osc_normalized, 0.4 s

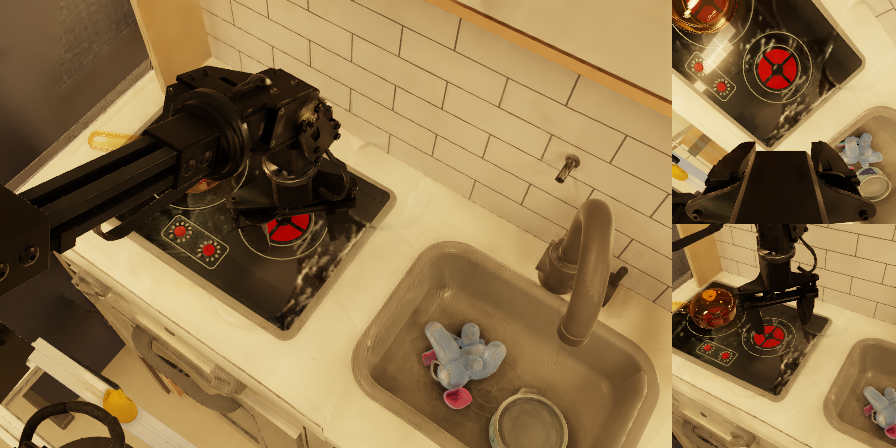R 259 -1 102, 0 1 -100, 67 -74 0, 49. Camera 41 -176 601, 41 26 -87, 53 -85 0

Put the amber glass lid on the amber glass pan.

[0.001, 0.006, 0.001, 0.004, 0.004, 0.000, -0.98]
